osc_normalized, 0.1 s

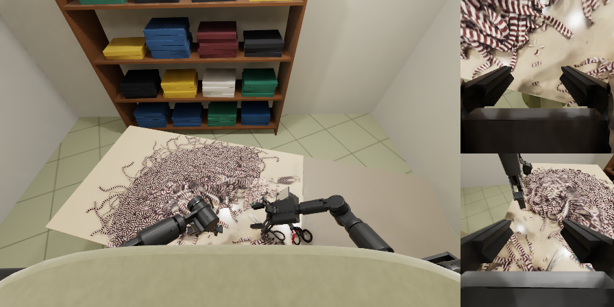R 457 -81 230, 10 79 -61, 99 -13 -1, 73. L 418 125 127, 3 0 -100, 4 -100 0, 73. Base. Camera 120 0 1070, 64 2 -77, 0 -100 -2

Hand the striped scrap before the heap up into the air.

[0.000, 0.000, 0.000, -0.001, 0.002, 0.003, -0.70, 0.009, 0.024, -0.025, 0.006, 0.017, -0.046, -0.71, 0.000, 0.000, 0.000]
